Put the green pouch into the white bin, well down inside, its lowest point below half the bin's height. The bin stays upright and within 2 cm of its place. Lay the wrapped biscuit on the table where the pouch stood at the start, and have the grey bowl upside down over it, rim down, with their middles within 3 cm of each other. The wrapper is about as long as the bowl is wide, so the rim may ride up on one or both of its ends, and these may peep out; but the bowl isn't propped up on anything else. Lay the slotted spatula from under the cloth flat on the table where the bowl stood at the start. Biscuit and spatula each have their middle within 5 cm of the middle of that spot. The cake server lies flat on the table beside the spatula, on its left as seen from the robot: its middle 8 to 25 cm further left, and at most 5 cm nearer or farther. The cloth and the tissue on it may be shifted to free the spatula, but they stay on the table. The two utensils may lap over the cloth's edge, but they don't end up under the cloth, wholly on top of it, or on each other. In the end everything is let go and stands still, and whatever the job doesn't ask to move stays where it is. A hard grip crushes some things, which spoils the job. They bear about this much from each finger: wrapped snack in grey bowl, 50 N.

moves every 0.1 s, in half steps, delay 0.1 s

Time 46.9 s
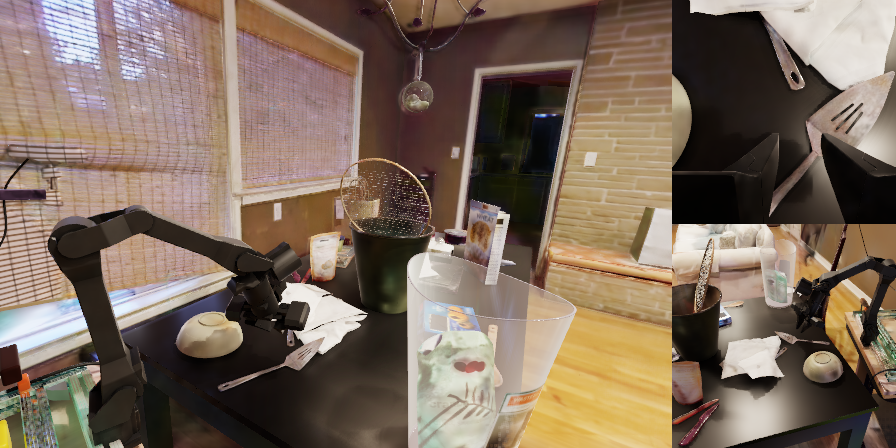C513 R466609432512586550598497480029

R532526566493448502496
R525526547496464502500
R511516523499482501500
R506504508500494500500
hold
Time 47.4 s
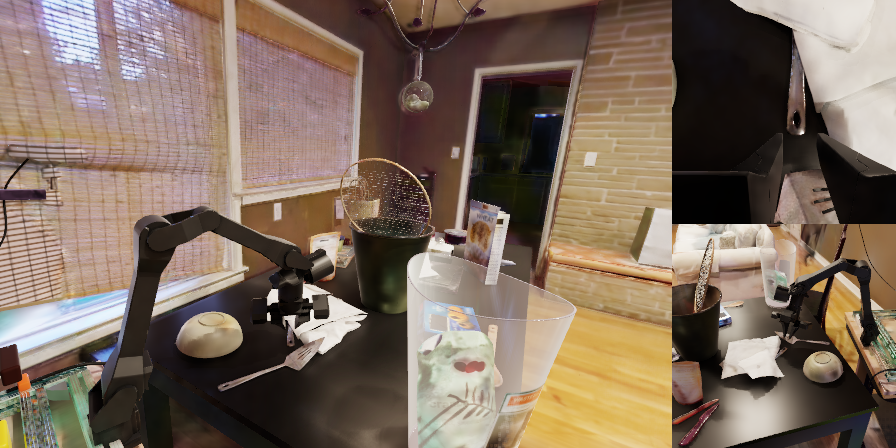C513 R471615443492588547599500516023

hold
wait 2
R498514514
R495532530503500500500
R494544540
R494544543504500501500
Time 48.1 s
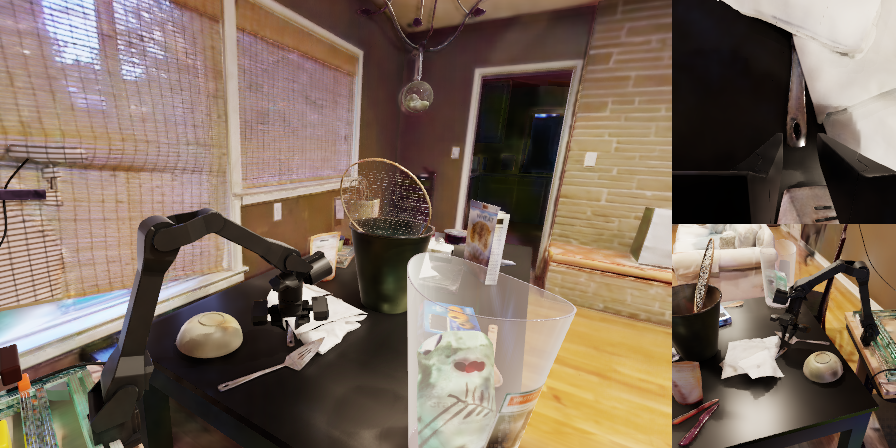C513 R471619447493588547599499516023

R494536537
R495526530
R496518523
R498514517
R500514508
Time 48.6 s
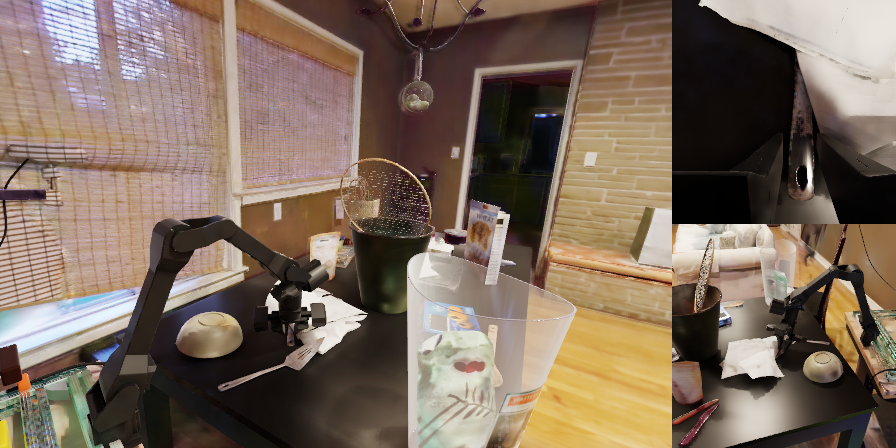C513 R470627454492587549599500516023

R500512503
R500508500500500500477
R500502500500500500477
R500500500500500500486
R501500501500500500487
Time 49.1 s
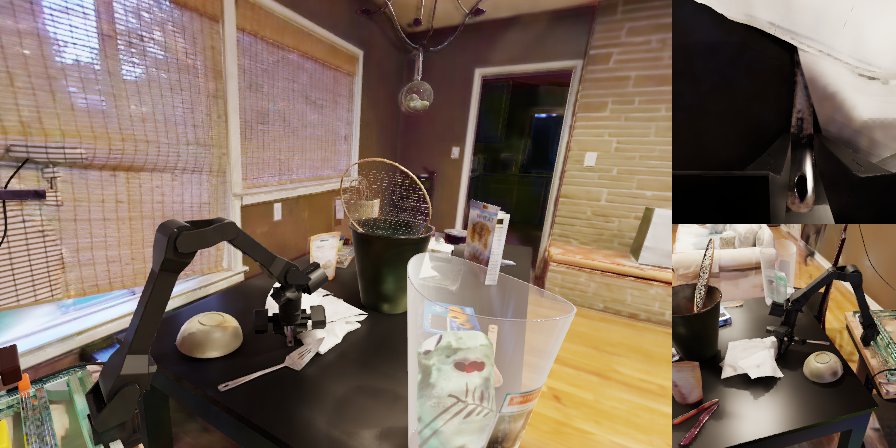C513 R470629455492587549599500516013

R501500501500500500487
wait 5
R500480497487502496490
R500462497473502494490
R500444497459500492490
R498436496453500493490
